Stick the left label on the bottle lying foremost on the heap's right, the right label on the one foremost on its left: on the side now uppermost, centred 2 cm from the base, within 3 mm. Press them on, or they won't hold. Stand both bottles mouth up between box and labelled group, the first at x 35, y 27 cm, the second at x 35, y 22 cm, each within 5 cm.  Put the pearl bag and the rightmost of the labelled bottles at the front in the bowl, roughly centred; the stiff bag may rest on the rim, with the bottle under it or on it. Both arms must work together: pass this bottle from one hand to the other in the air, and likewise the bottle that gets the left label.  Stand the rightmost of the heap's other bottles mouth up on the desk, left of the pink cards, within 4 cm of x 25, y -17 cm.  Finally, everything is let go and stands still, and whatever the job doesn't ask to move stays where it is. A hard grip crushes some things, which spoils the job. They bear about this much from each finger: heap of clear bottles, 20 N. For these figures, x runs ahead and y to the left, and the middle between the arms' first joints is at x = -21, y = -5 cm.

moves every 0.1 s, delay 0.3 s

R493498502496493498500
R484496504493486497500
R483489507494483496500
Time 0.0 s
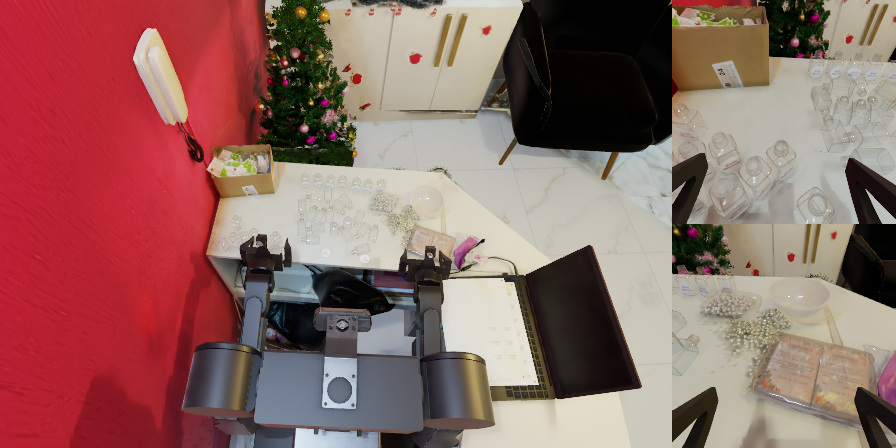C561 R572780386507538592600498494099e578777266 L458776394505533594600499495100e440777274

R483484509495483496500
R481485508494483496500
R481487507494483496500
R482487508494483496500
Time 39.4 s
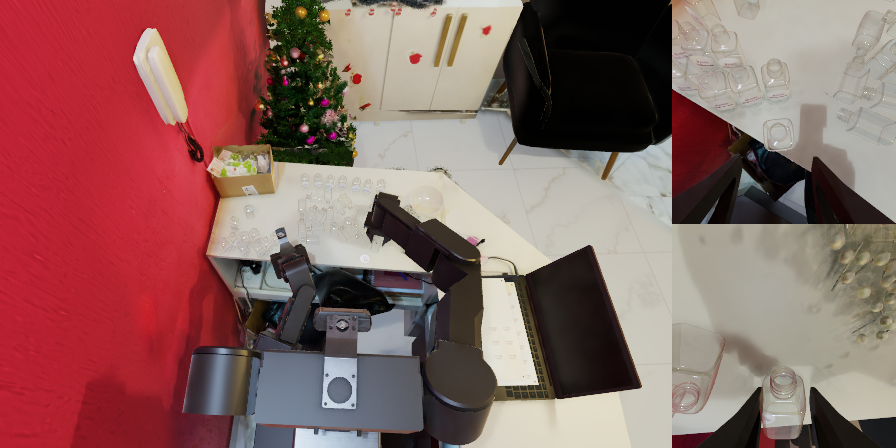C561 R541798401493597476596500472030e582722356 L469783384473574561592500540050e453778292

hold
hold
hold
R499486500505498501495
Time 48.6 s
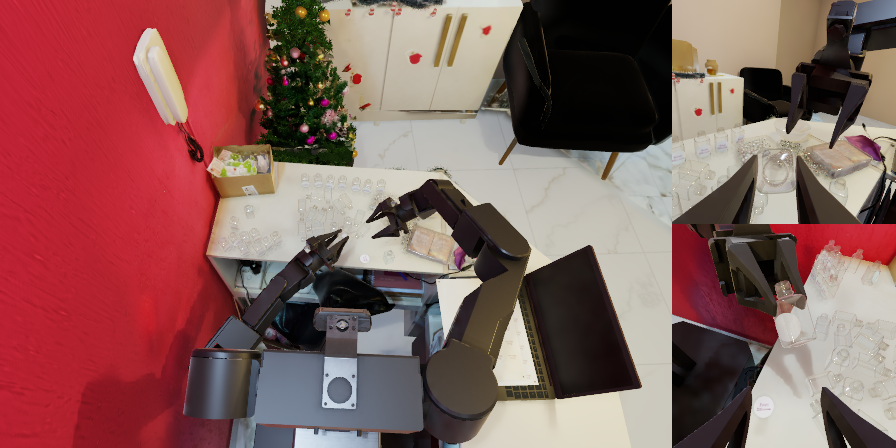C561 R530764396418552476469495595049e601703353 L514762391575485564564493424027e424768305

R495493506501493498500 L506503502504505500500
R499496504501495498500e482482509 L505503503504504501500
R500497505501492496500e474480510 L503504502
R500494505500488496500 L501503501
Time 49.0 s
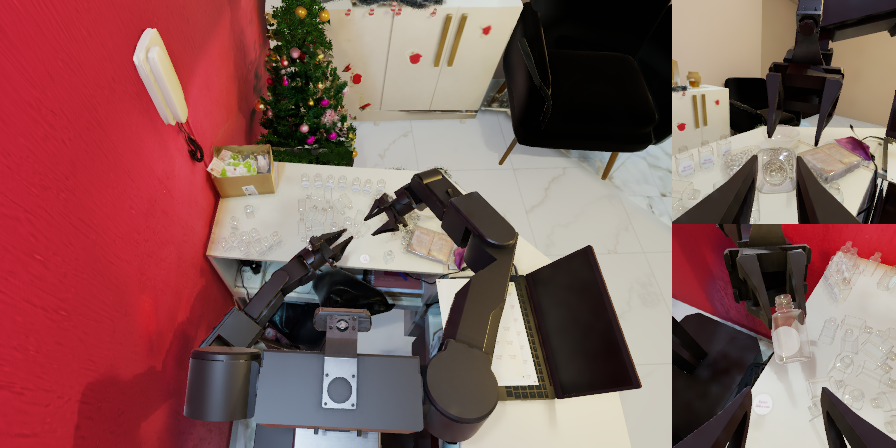C561 R530763396423554465458498591049e592698358 L517762391580479556557498418027e424767309

R493493507501489497500 L500502500
R496497504502494497500
R503500504 L500502500
R505499503 L500502499
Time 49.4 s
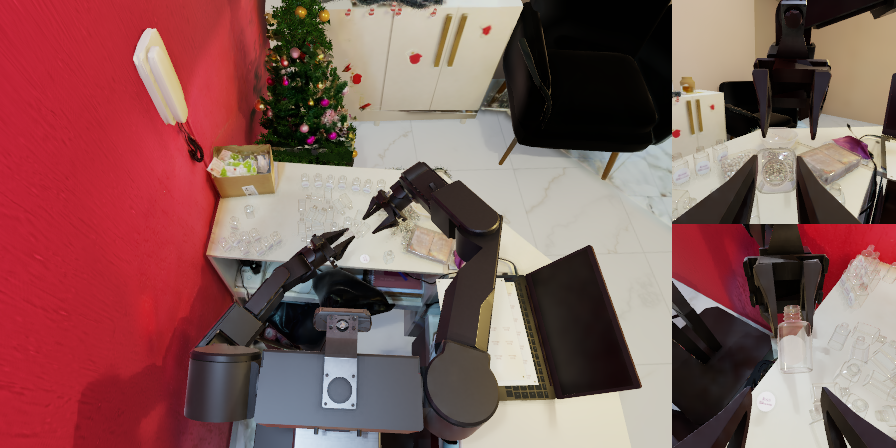C561 R529762397430555454445500584049e583693362 L518762392581478555556500417027e424766311

R505499503
R505498503
R505498503
R504498503
R504499502
R504499502
R504499501
R502499501
hold
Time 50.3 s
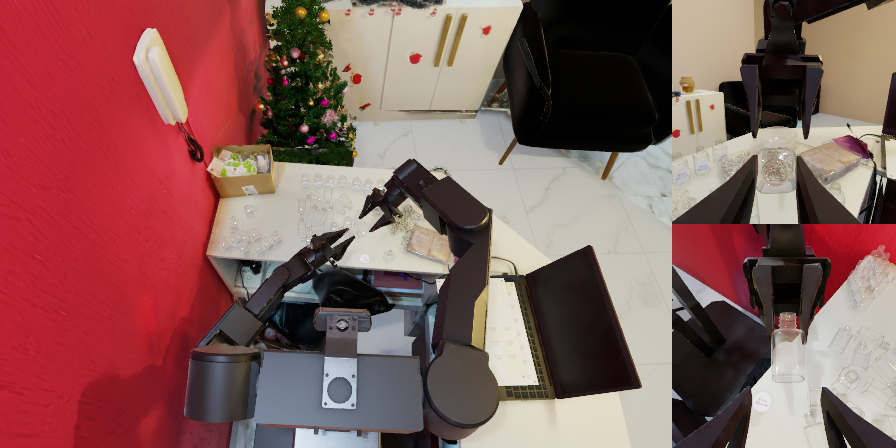C561 R528762398432557454444500583049e579692363 L518762391581478554556500417027e424766311

hold
hold
hold
R489509494
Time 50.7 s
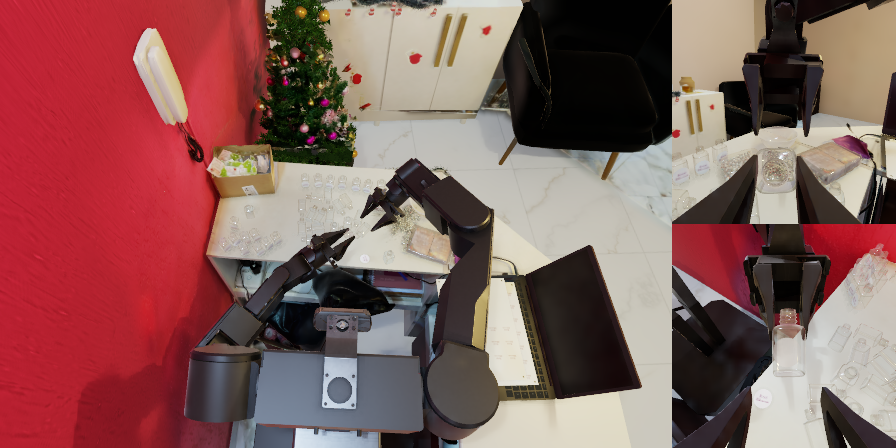C561 R529762398432557454444500583049e580692363 L518762391581478554556501417027e424766311

R479518488
R474513485498499503500
R481513483497498502500
R482506486498498503500
R483501489498498503500
R488502490498498502495
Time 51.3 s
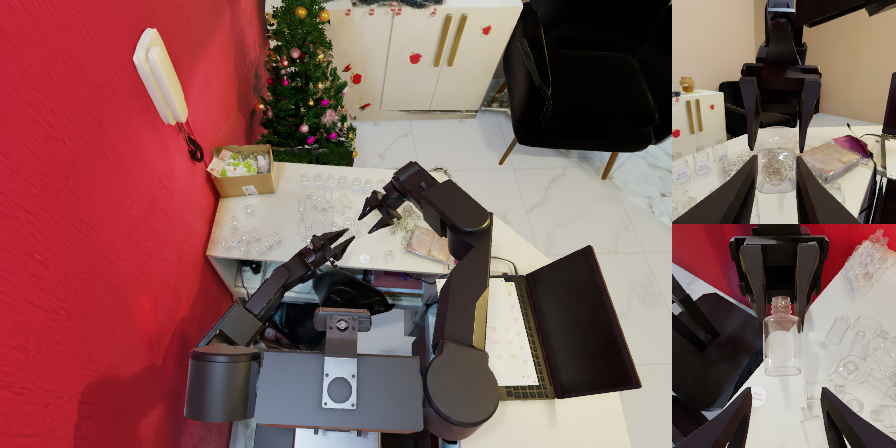C561 R527767398433561458446499584049e580694363 L518762391581479554556501417027e424766311

R490502490498498502495
R489501490497498503494
R490501491497497503494e494501501
R491502492498498502494
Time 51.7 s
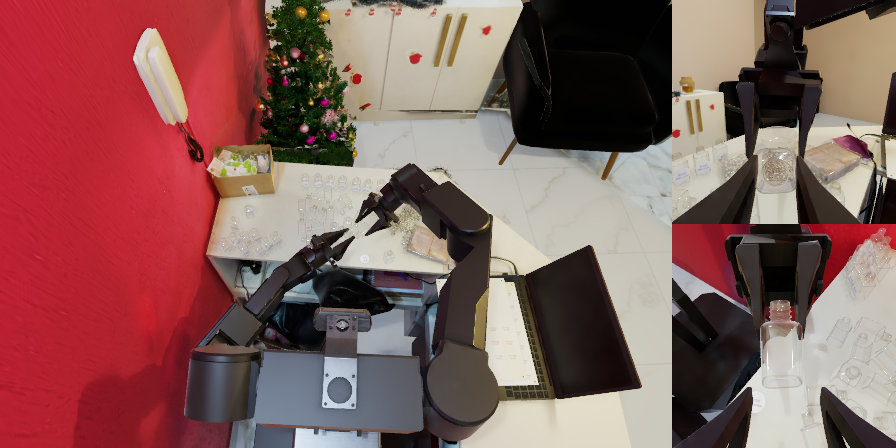C561 R525767397432561458446498584045e580695363 L518762391581479554556501417027e424766311

R493503494499498500494
R493500495499498501494
R495501496500499500494
R497500498500499500494
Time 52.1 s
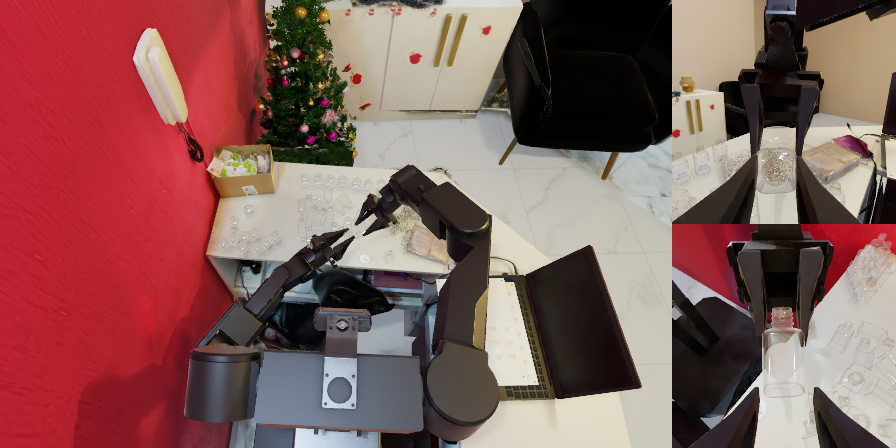C561 R524767396431558457446499584036e580696363 L518762391581479554556501417027e424766311

R499499499499500501494
R501500501500500500495
R500499502
hold
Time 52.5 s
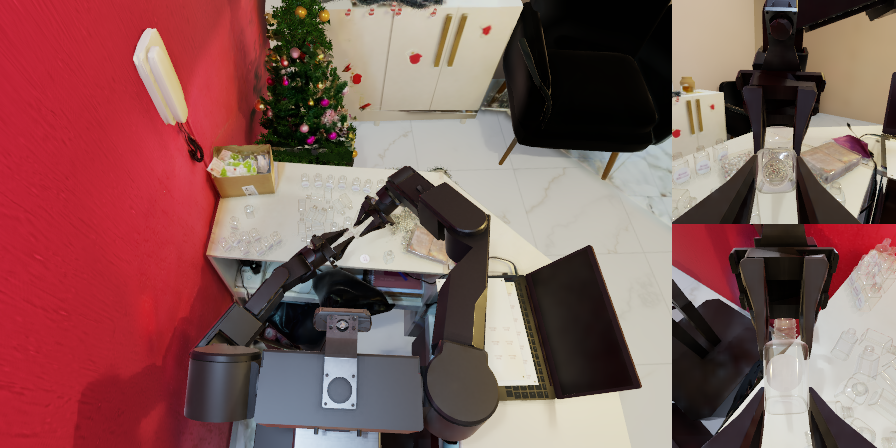C561 R522768395432558455445499583028e579696363 L518762392581479554556501417026e424766311

hold
hold
R500500500500500500495 L501499501500500499520
R499500500500500500507 L501499501500500499520
L500501500499500500513
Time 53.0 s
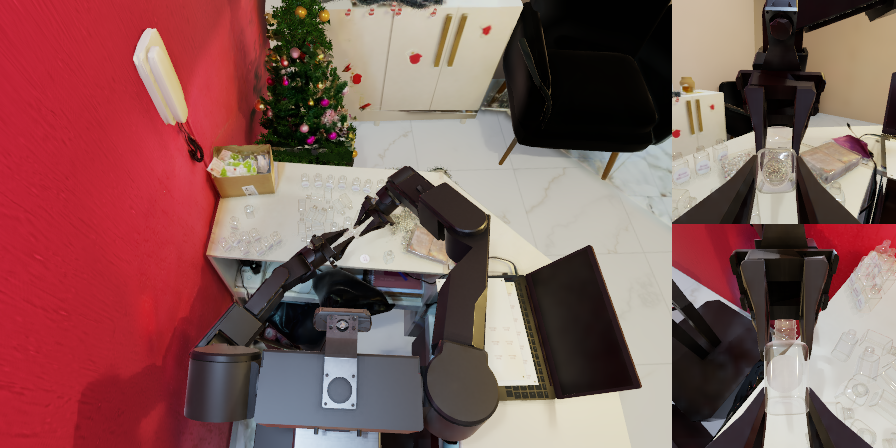C561 R522768395432557455445499583027e579696363 L518762391581478554556501417026e424766311

R502500501
R503500501
R503500501 L501498500
R503501501
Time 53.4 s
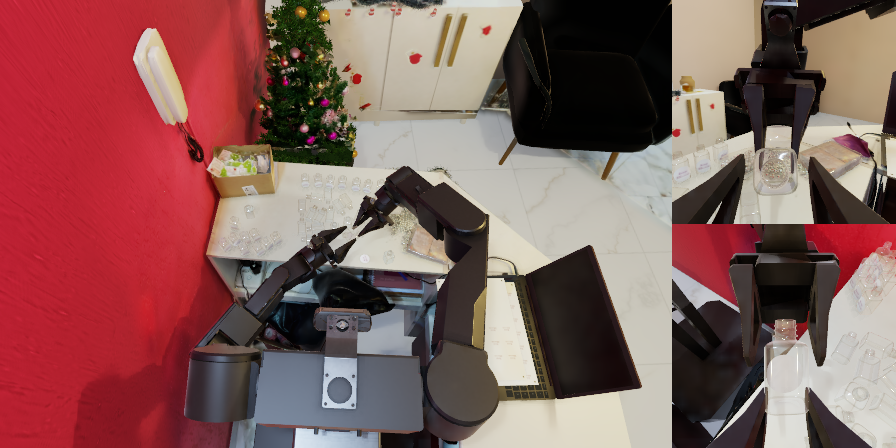C561 R522767394432557455444499583026e579696363 L518763392581479555556501417045e424766311

R513494508500503499500
R524486516500506498500
R529484522501507497500
R532490526501514494500 L502504500496500506500
R529500522499520492500 L505508500492501513500
R523500518498522496500 L506503498492502514500
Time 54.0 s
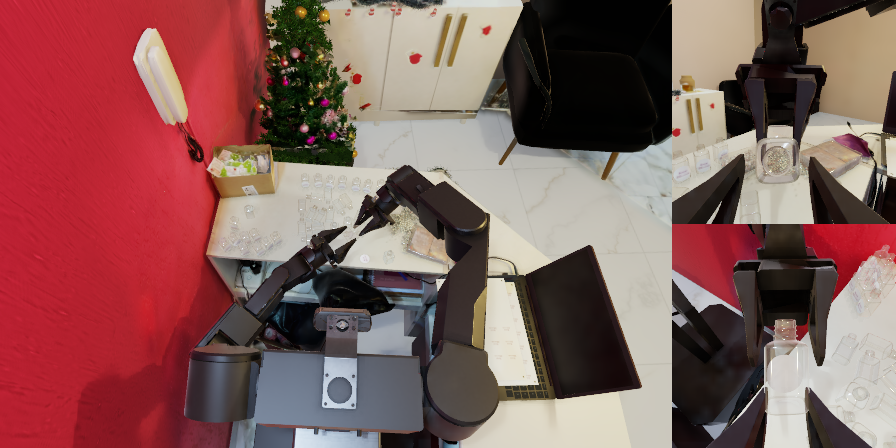C561 R525764396431556455446501584026e581695363 L518763392581479555556501417045e424766311

R523504515497521496500e527508492 L506500498493502514500
R523503515497521496500e526506491 L505498501494502514500
R529506517498520492500 L507498500494502514500
R529505517498521494500 L506499500493502515500
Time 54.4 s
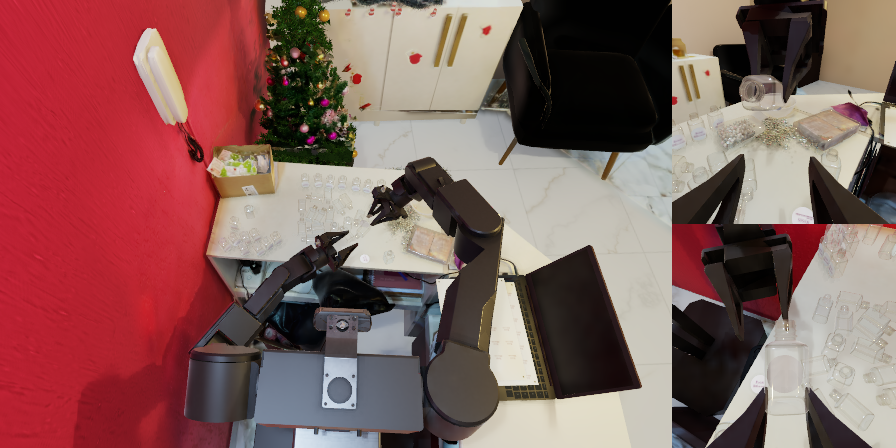C561 R532764403427563473471507595026e588694360 L520770391583507555555500416045e423765312

R530508515498521493500 L506500499493502514500
R529510510497520492500 L508499500493502514500
R525508506497518493500 L509500500492502514500
R520506504497516493500 L510499501493502514500
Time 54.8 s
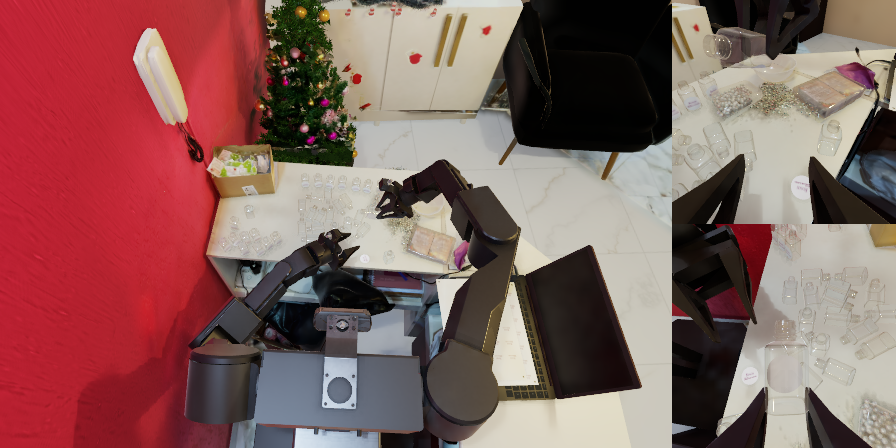C561 R540765411428569493501511599026e596696357 L521774391579533551553503415045e424763317

R517501506497516494500 L513498500493503513500
R518499507498516494500 L513499499492503513500
R519500507498516494500 L510501501492502514500
R519501506497517494500 L510503502492502514500
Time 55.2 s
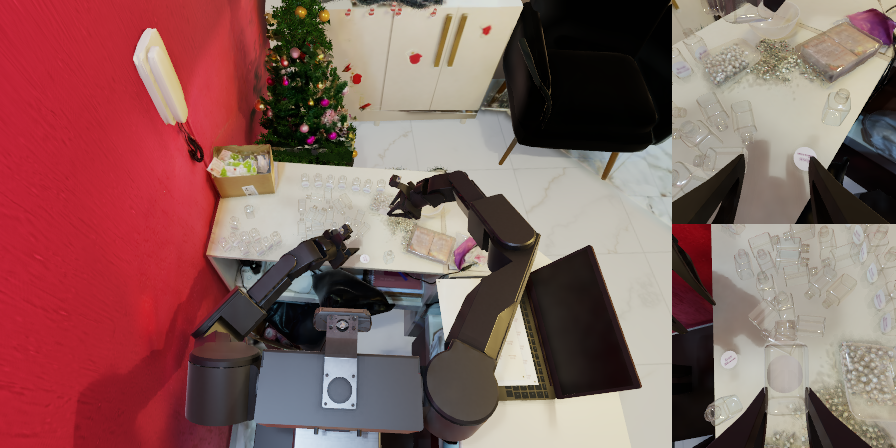C561 R549769415436577508529515594026e604694353 L522779390569558544551504414045e426761323

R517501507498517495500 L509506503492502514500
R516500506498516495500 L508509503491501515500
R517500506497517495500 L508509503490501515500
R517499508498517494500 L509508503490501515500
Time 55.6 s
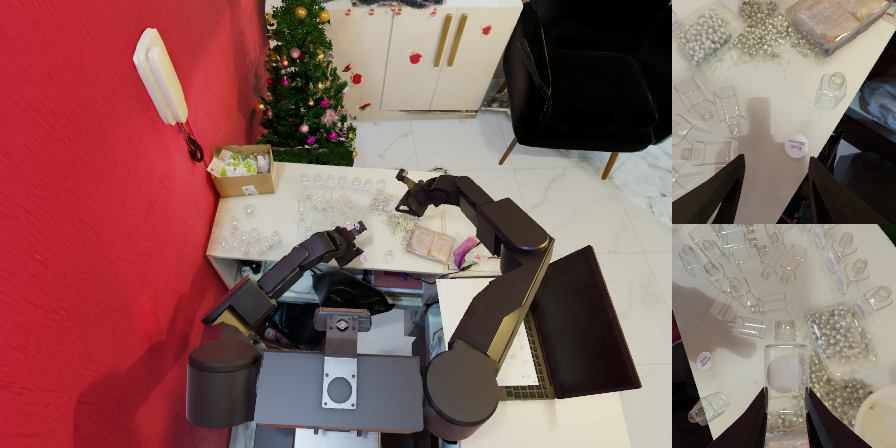C561 R556770419448583521555514583026e609693350 L524781389555576534548504412045e433758331

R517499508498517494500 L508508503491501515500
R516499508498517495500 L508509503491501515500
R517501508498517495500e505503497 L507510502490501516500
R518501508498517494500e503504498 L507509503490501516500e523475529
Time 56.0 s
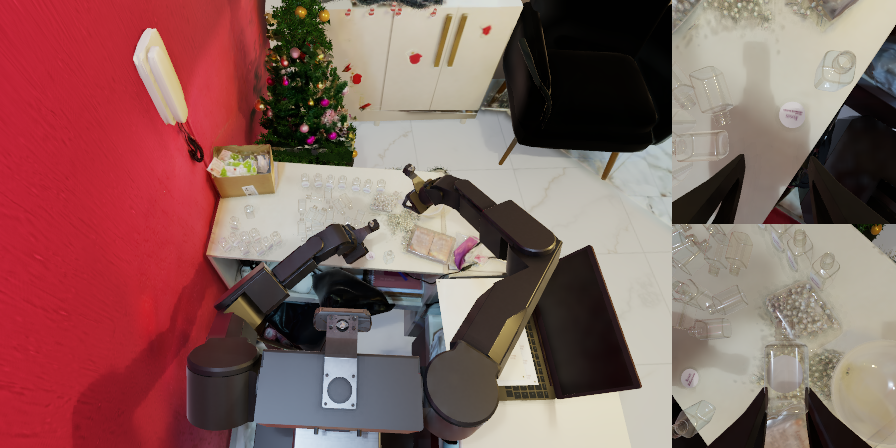C561 R563771424463588530576510565026e611692349 L526785389536590522546503411045e441754339

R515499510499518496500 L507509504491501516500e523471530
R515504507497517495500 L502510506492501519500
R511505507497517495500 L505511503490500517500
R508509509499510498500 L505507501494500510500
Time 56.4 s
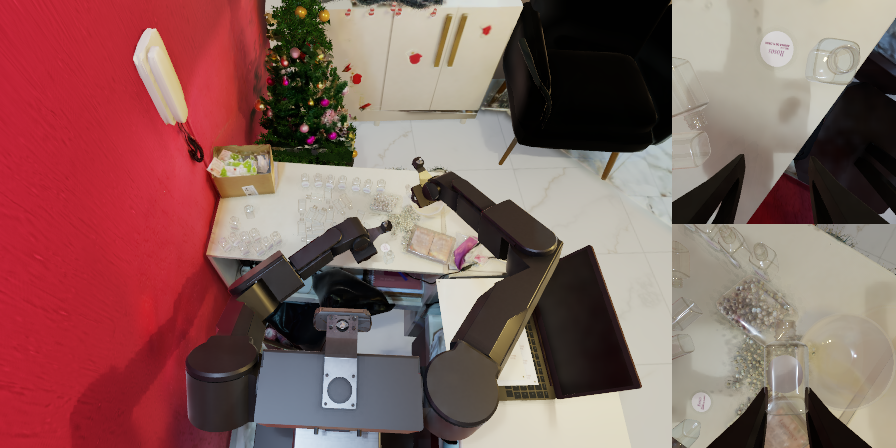C561 R573771428481591536591503542026e611691349 L528789388515598509543502410045e451747347

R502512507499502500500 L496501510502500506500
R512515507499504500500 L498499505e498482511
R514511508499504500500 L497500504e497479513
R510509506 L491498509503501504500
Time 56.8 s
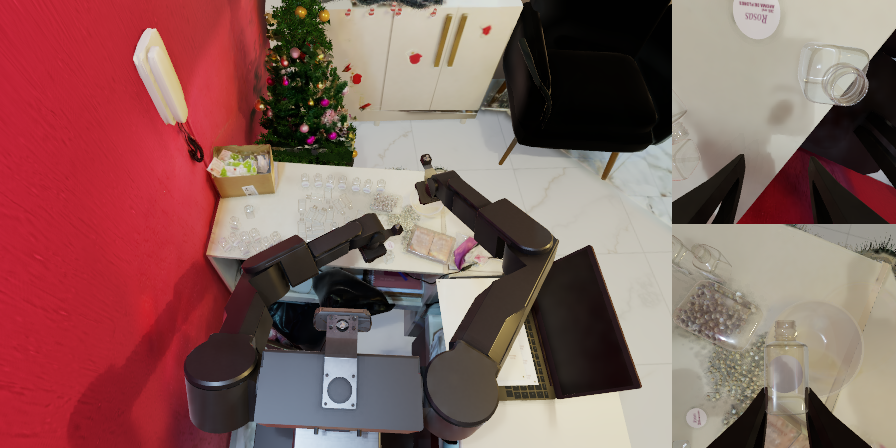C561 R576774430490593535596500529026e609692350 L532791387501600500542499409045e458737355

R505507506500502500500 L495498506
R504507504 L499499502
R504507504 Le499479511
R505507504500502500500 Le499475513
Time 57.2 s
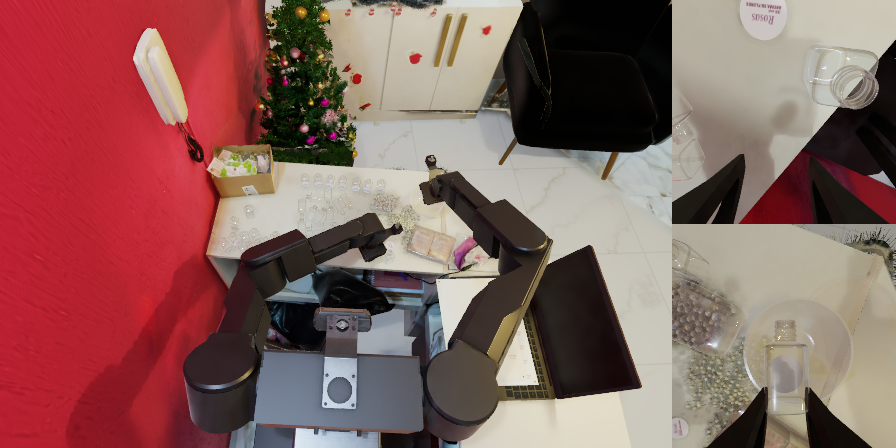C561 R581777432491593535597499525026e607695351 L531791388500600500542500409045e458732358

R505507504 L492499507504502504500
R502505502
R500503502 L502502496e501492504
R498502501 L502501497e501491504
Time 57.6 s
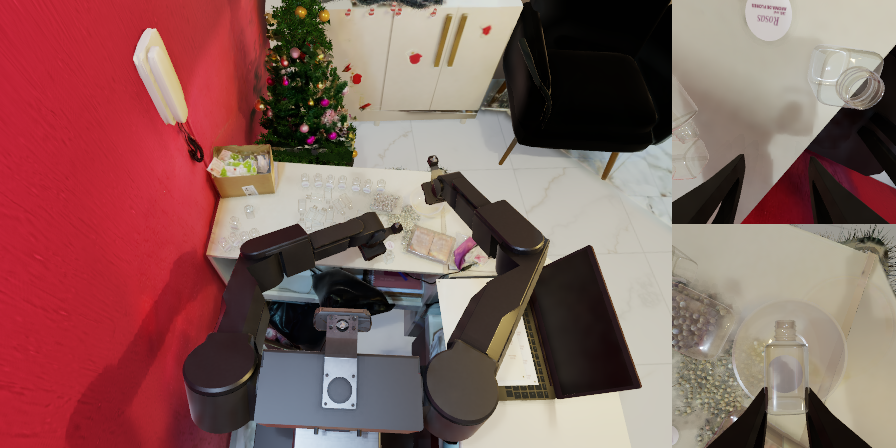C561 R583779433492593535597499524026e607696351 L530791389500600502542502409045e458728360

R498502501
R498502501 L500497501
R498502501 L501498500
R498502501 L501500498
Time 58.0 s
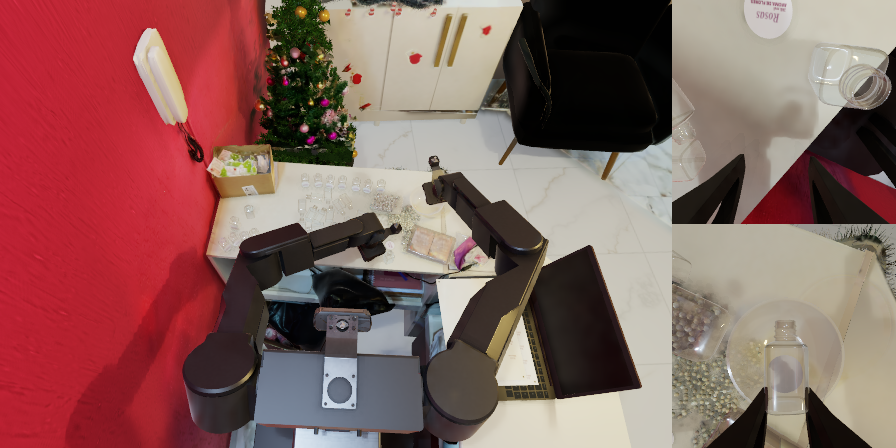C561 R584779433492593535597499524026e606696351 L530792388500600501543501410045e458727361

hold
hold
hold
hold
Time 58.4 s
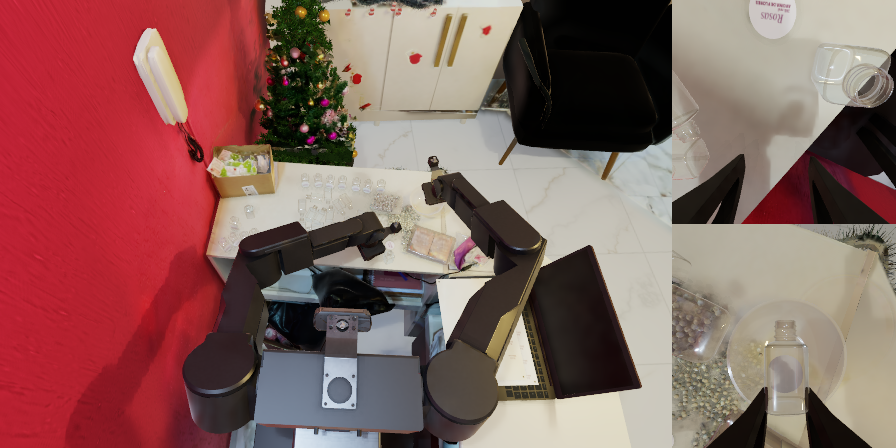C561 R583780434492593535597499524026e606697352 L530792388500600501543501410045e458726361

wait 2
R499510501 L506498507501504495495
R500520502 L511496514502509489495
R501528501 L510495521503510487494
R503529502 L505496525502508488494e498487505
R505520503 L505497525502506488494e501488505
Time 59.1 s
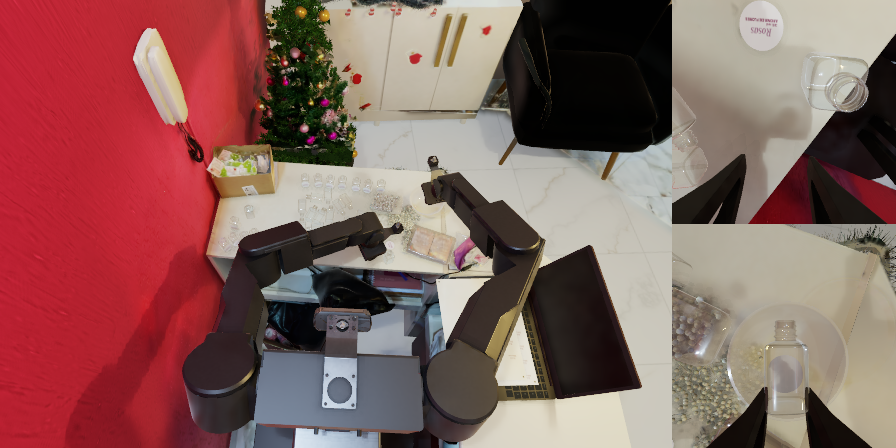C561 R583783435491593536597500524026e604699352 L535791389509600502533498406040e457725362

R506513502 L506498526504507489494
R506508501 L513507519502508489494
R505507501 L519511518502508489494
R503506500 L527512516502509489494
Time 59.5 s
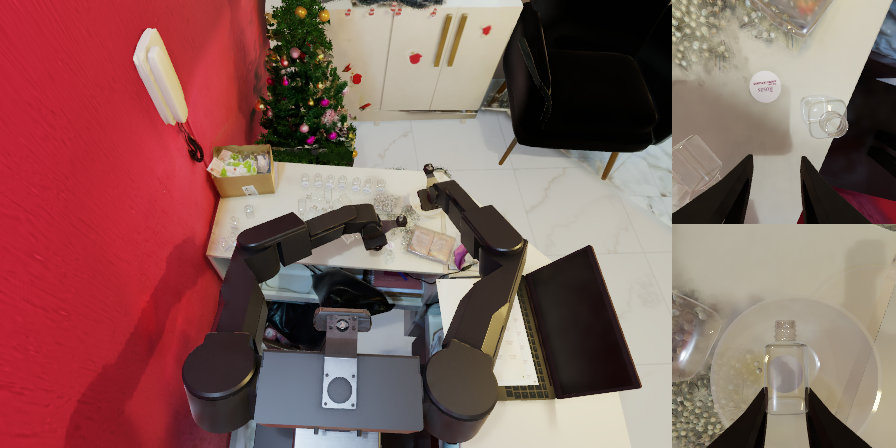C561 R582792435491593535597501524026e599704354 L540787396531595501518495402032e459721363

R501504499 L530511513503509489494
R501502500500500499514 L515519512502503496494
R502501500500500499511 L499526509500498502494
R502501500500500498506 L493523505499498503494
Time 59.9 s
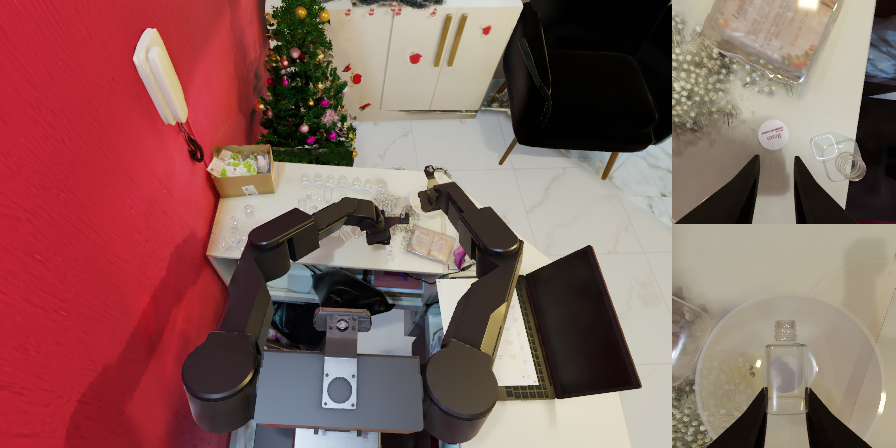C561 R583794435491593535597500523026e598706354 L551790399550587497500497400021e466720363

R502501499 L494520501498498502494
R500486499 L498515499499499501495
R500470499 L502513495499500501495
R497467500 L501512494498500501495
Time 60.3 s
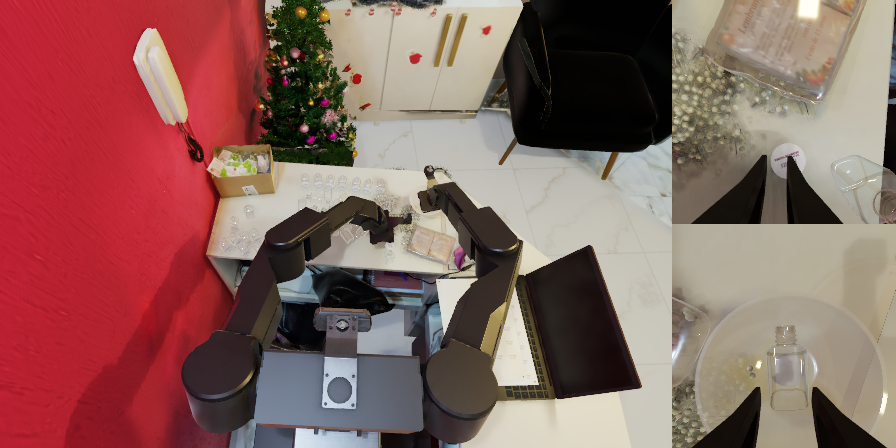C561 R583794435491593535597500523036e599705354 L551796403550587499501498400012e475719363

R501461504503501499500e519481493 L500512494
R501463501502503497500e517484493 L499513495
R495472500 L500513494
R485489503504504495495 L494512491
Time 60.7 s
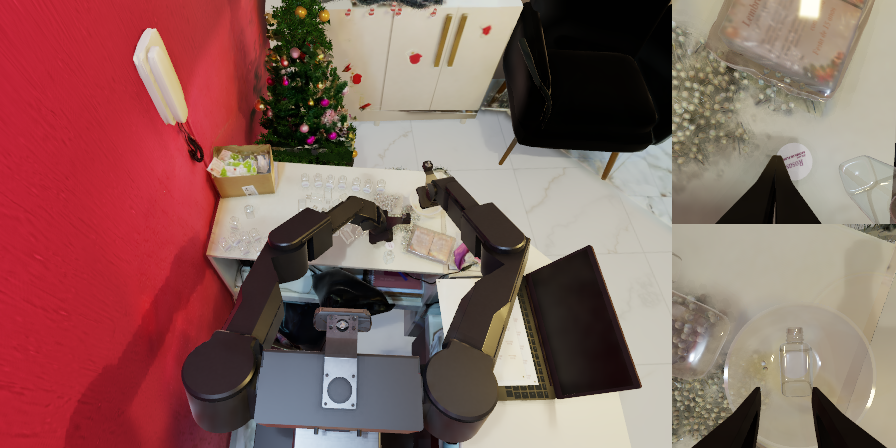C561 R582784436495594535598497522036e601701354 L551797403550587499501498400000e476718362

R480501506505510490495 L488511489
R462510505505508489494 L486509486
R447513505504505489494 L483509488
R453518501503507488494 L486506487
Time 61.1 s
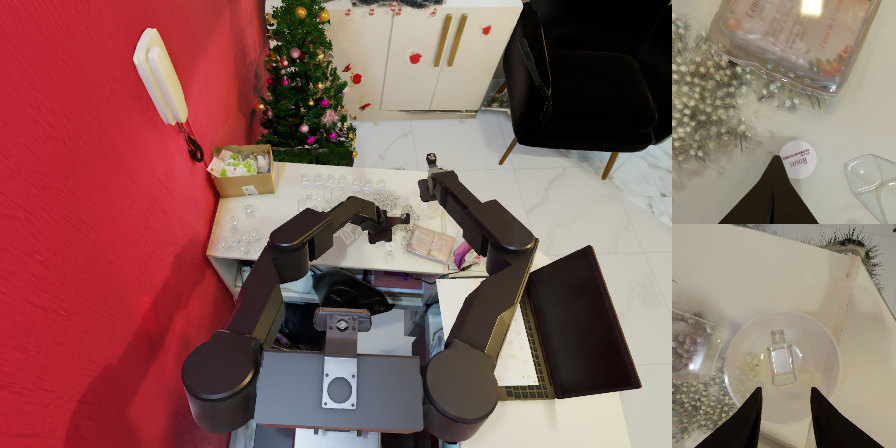C561 R584779437508592538599489506031e599699355 L550798403549587499500499400000e474719362

R468518503504510487494 L490505484
R489510504503507492494 L491505484
R503502504501503496494 L490505484
R514497503501502498494 L489504484e476515493
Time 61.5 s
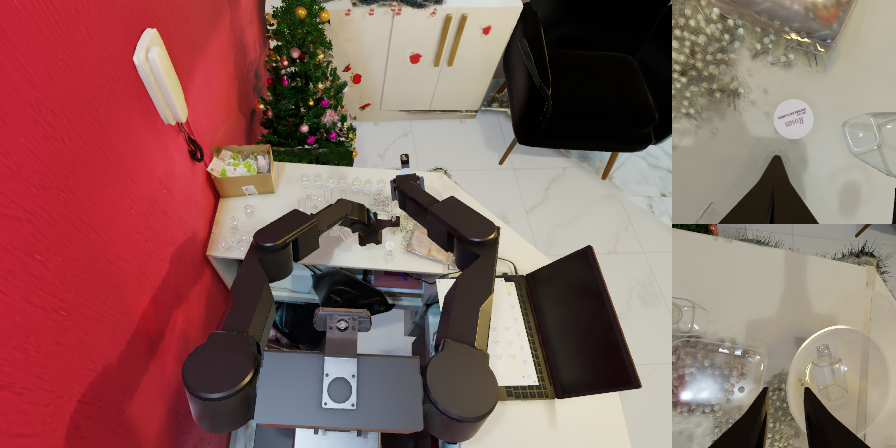C561 R563784440525587541597474496023e584703361 L542799402547588499501499400000e465721363

R516496503501502498494e507502498 L489504484
R513497502501501498494 L490504484
R512499500501502500495 L490505484
R510501499500502499495 L490504484
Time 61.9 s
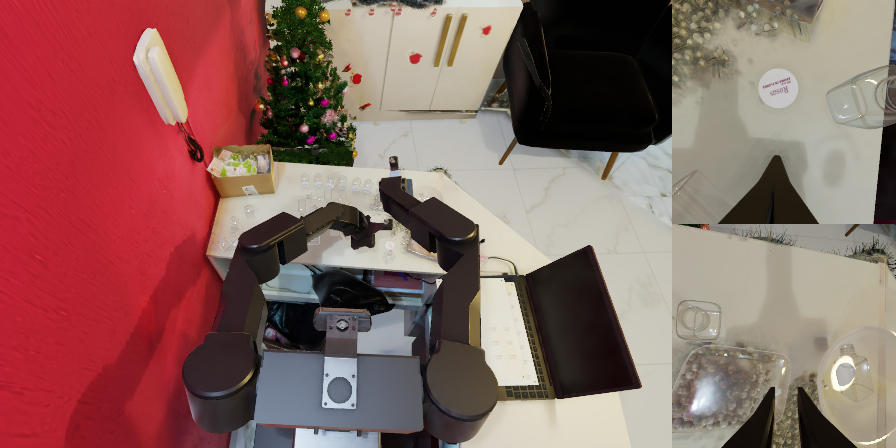C561 R560785441528586542596471496013e577706362 L536799399548588498501498400000e456723362

R505500499500501499495 L489504484
L489504484
R498500500 L489504485
L494504488
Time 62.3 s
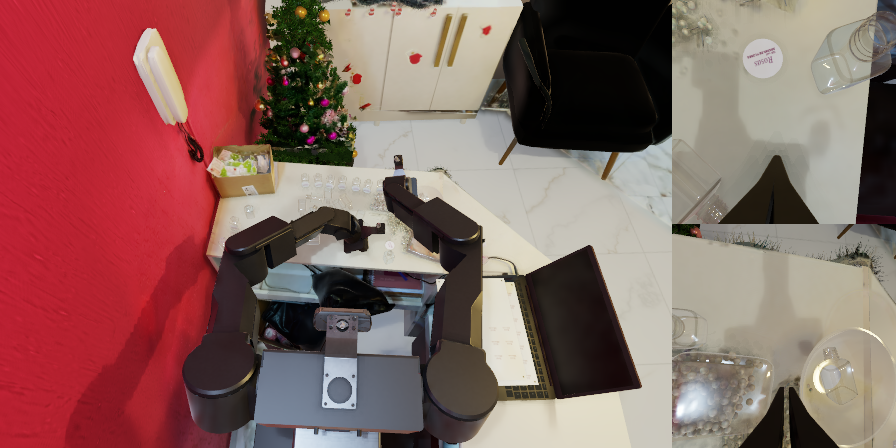C561 R564785441530586542595471493000e578706362 L530799395548588499500498400000e448725361

L500504491
L504496494
L504491495
L504488496
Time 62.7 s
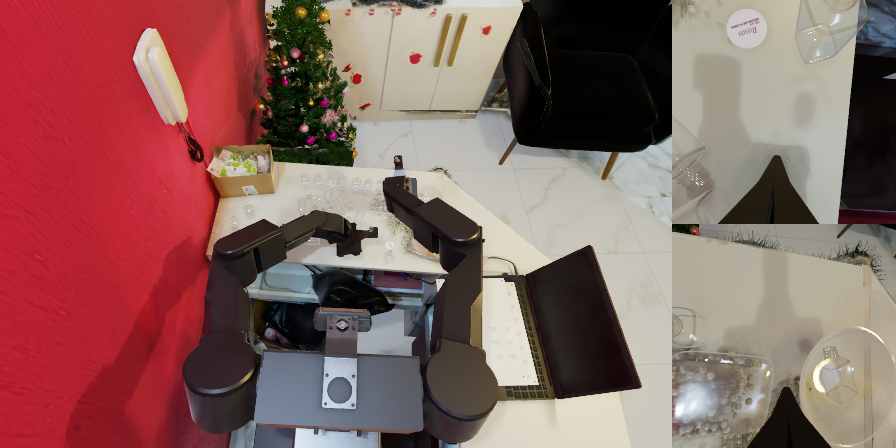C561 R564785441530586542595471493000e578706362 L526799393548588498500498400000e442726360

L502489498500499500500
L501492500
L502491500499496505512
L501490501499492511512
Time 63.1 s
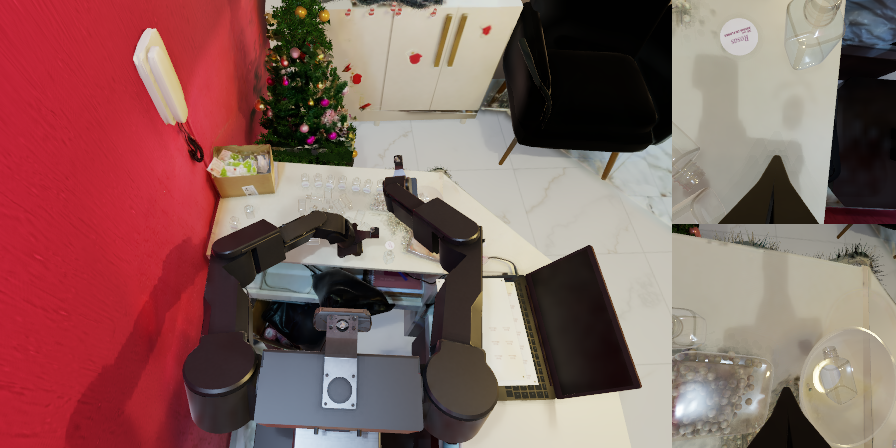C561 R564785441530586542595470493000e578706362 L527797391547588498501497400000e441726360

L507489500500496507509
L509490497499496508513
L508493498498493513512
L511492495498493514519
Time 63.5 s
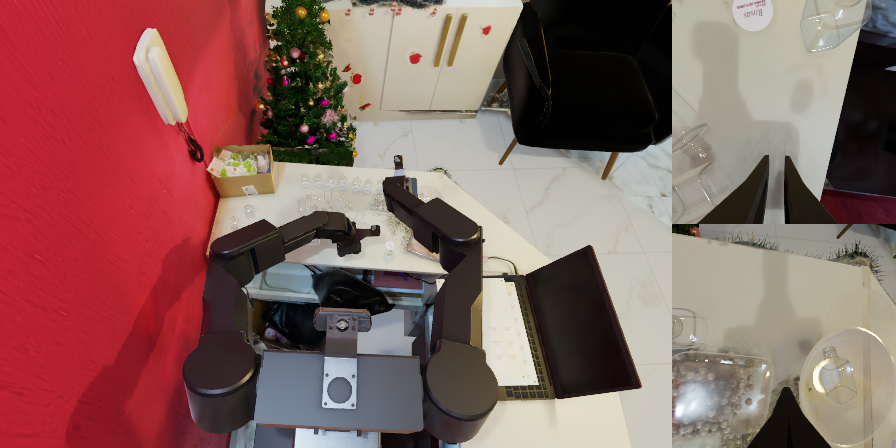C561 R564785441530586542595470493000e578706362 L524795392536593500510497401012e442725360

L512493495499493515513e525500505
L509496494498493516519
L509497494497493515513
L507498498499496509507
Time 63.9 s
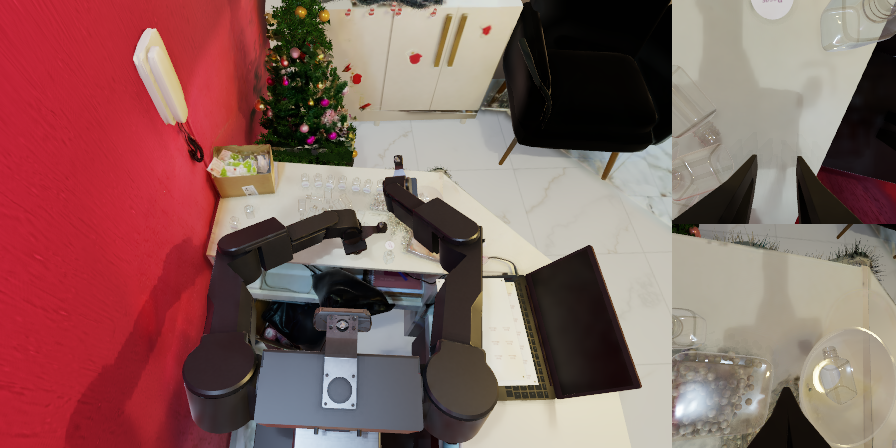C561 R564785441530586542595470493000e578706362 L524793392514599502524498403034e448724361

L504500502e509493504
L499502503e503495502
L496502505
L498502503
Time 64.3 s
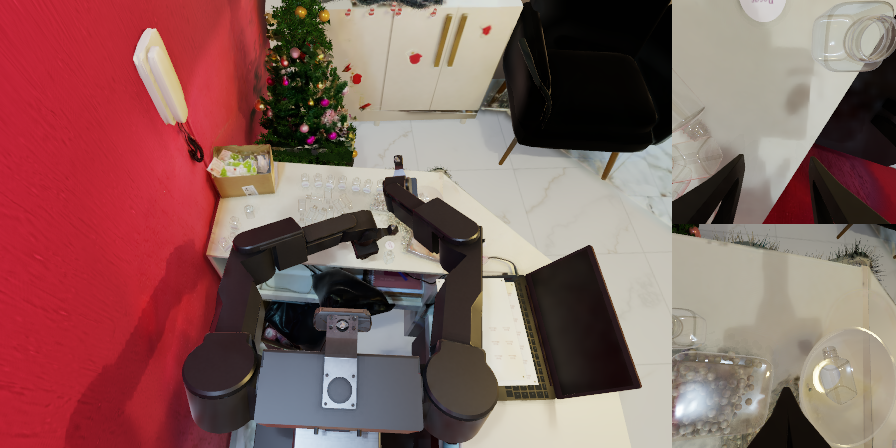C561 R564785441530586542595470493000e578706362 L528791389502600500529499404046e455723362

L498502503
L500502501
L500501501
hold
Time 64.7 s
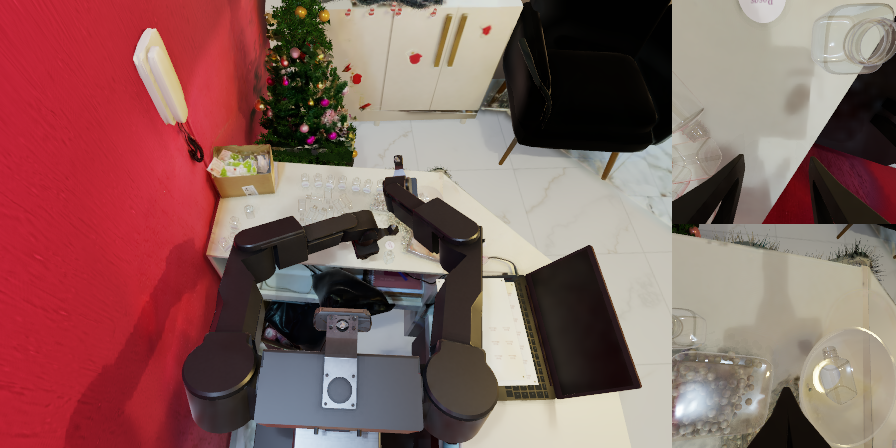C561 R564785441530586542595470493000e578706362 L527791390500600500529500404046e455722363

hold
hold
L510498506501504492495
L521496512502508485495
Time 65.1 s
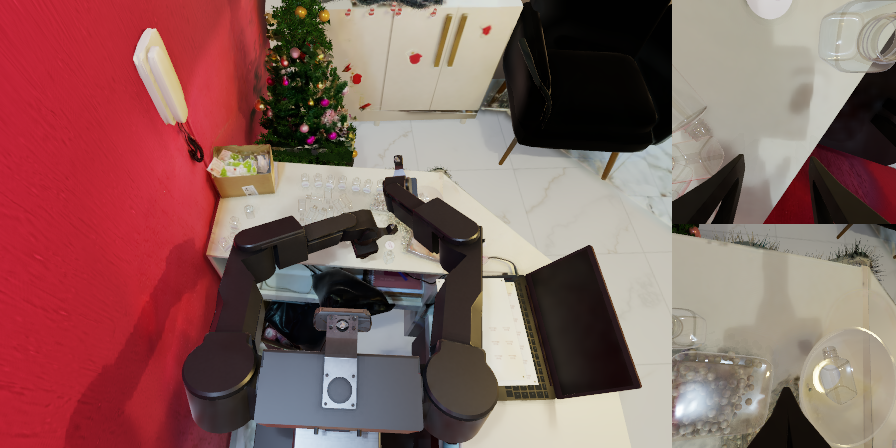C561 R564785441530586542595470493000e578706362 L526792390500600500530500405046e455722363

L523493518502508483494
L523492521502507484494
L528493522503508483494
L533496521503508483494
L530503518502506486494
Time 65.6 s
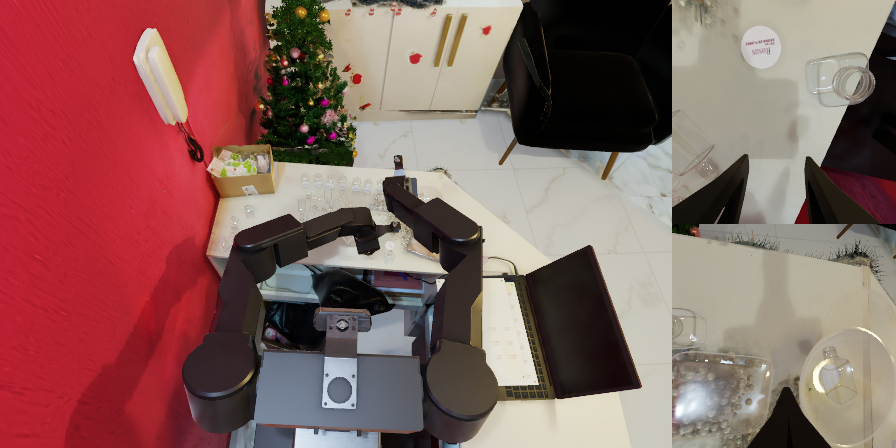C561 R564785441530586542595470493000e578706362 L535792394523597500516496401036e457722363

L526507516502504489494
L520508514502503492494
L513506511501502495494
L504508508501500499494
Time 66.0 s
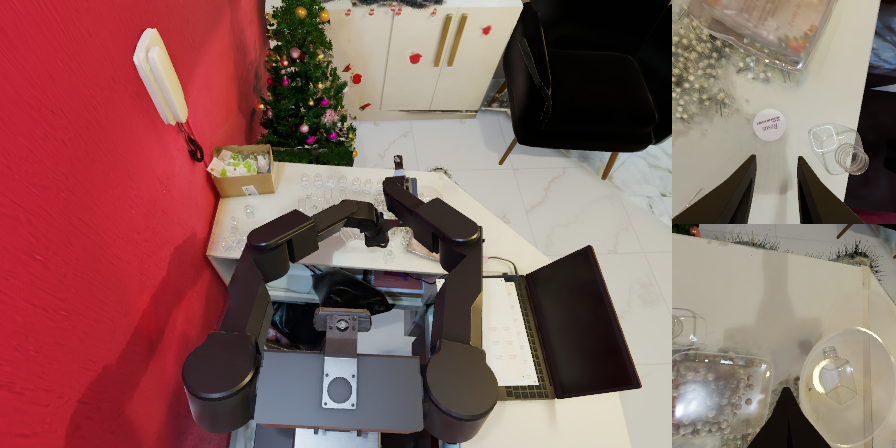C561 R564785441530586542595470493000e578706362 L548792399545589497503496400027e466721363

L499511506501499501494
L498511502501500501494
L500509499500500502494
L502508497500501501495
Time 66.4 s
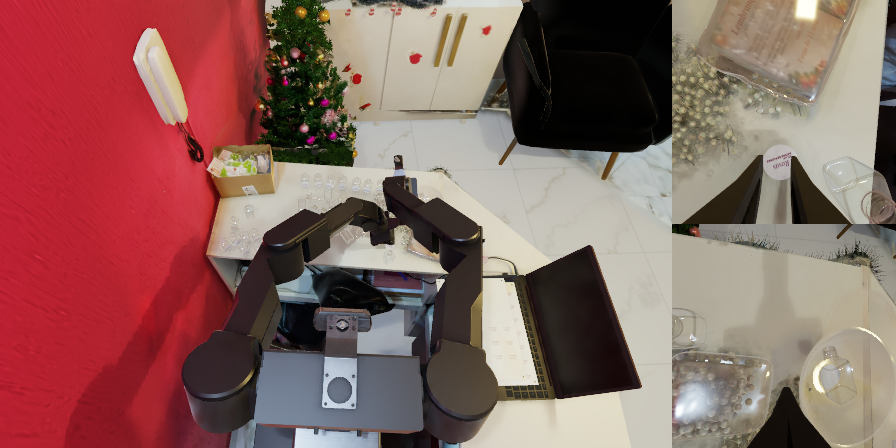C561 R564785441530586542595470493000e578706362 L552795401550587498502496400017e473720362

L503508497500501500495
L501508497500501501495
L500508496500501501495
L502509496
